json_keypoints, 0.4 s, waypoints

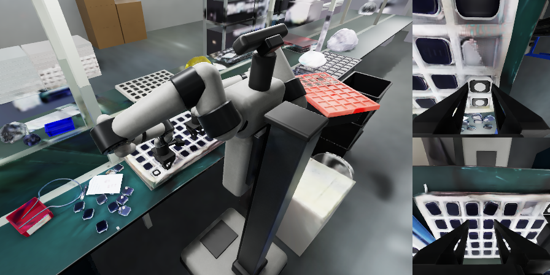R 308 -45 123, 1 -1 -100, -2 100 -1, 49. L 309 157 60, 0 0 -100, -100 -1 0, 44. Camera -308 476 791, 56 -52 -64, -68 -73 0
{"right": {"points": [307.2, -43.8, 242.9, 308.9, -79.3, 123.2, 307.7, -10.5, 122.6]}, "left": {"points": [309.0, 157.0, 179.7, 276.9, 157.2, 59.8, 340.4, 157.7, 59.6]}}

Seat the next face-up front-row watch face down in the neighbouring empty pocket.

{"right": {"points": [307.0, -45.0, 242.5, 308.2, -79.9, 122.5, 307.1, -9.8, 122.5]}, "left": {"points": [308.7, 156.3, 189.2, 268.8, 156.6, 69.3, 347.4, 157.3, 69.0]}}
